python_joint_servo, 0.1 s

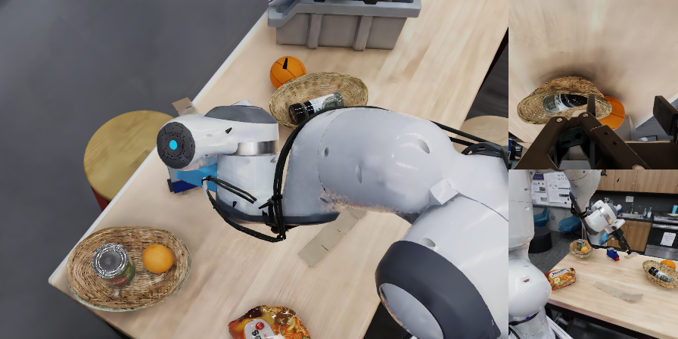R joints -9 7 6 -125 -59 134 108, 589 -136 119, 21 -62 -75, 93 36 -4, 63. Camera 148 269 997, 36 -35 -87, -70 -72 0
arm.servo_j([-0.155, 0.131, 0.108, -2.183, -1.026, 2.346, 1.880])
arm.gripper.move(0.063)

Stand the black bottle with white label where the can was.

arm.servo_j([-0.171, 0.246, 0.084, -2.018, -0.897, 2.206, 1.921])
